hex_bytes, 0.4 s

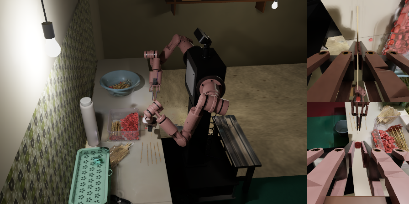R 6 1080 1628, -6 70 -71, -100 -2 6, 13. L -10 1198 1454, 7 78 62, -99 0 11, 2. Camera 1282, 0 56 83, 100 0 0

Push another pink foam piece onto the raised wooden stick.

8797E78B17CD8A686EE377E37FA8028057C37FEFFF
